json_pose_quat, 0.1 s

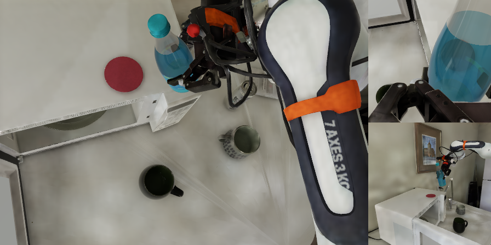R 700 85 466, -1 60 -80, 100 0 -1, 66. Camera 454 196 982, 24 -23 -94, -6 -97 23
{"arm": {"position": [0.700, 0.085, 0.466], "rotation": [0.225, -0.674, -0.669, -0.219], "gripper": 0.066}}

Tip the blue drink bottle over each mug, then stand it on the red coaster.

{"arm": {"position": [0.737, 0.149, 0.454], "rotation": [0.321, -0.634, -0.625, -0.323], "gripper": 0.026}}
